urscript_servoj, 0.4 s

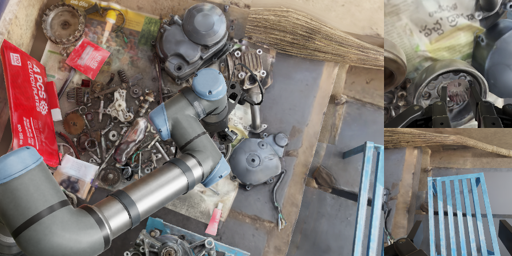R joints -72 -53 -111 -77 82 14, 370 -459 446, 50 1 -87, 2 -100 -1, 88. L joints 50 -65 99 -121 -106 -19, 488 64 87, -22 -17 -96, -35 -91 24, 29. Camera 265 75 1532, 16 4 -99, 27 -96 0
servoj([-1.2587, -0.9218, -1.9382, -1.3466, 1.4363, 0.2461]) # right
rq_move(0) # right
servoj([0.8670, -1.1297, 1.7216, -2.1047, -1.8421, -0.3258]) # left
rq_move(171) # left

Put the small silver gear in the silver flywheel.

servoj([0.8548, -1.1007, 1.7552, -2.1680, -1.8433, -0.3384]) # left
rq_move(255) # left
